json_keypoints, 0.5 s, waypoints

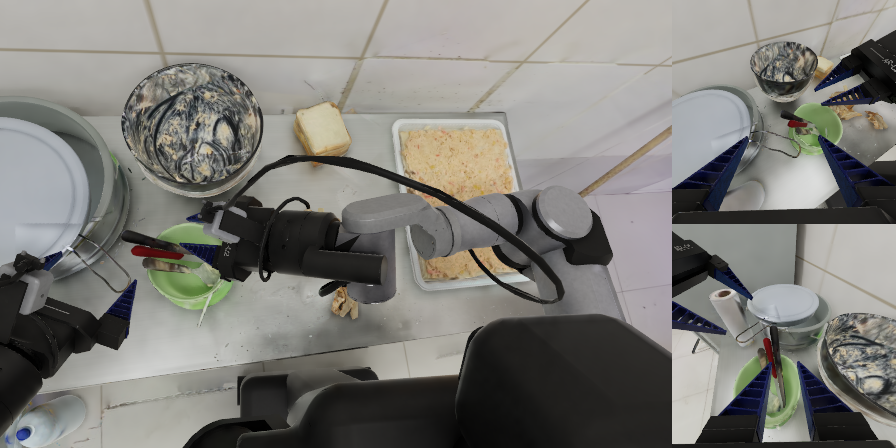R 298 295 210, 19 87 -45, 98 -21 0, 38. L 238 411 236, 74 -32 -59, -39 -92 1, 103. Camera 152 213 860, 23 -21 -95, -5 -98 21
{"right": {"points": [275.9, 190.0, 263.9, 270.2, 300.7, 209.7, 326.8, 288.5, 209.6]}, "left": {"points": [148.7, 449.5, 306.8, 213.9, 354.0, 237.3, 261.9, 467.7, 235.6]}}

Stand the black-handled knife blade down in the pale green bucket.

{"right": {"points": [269.0, 162.2, 299.8, 262.5, 273.0, 245.7, 319.7, 260.9, 245.6]}}
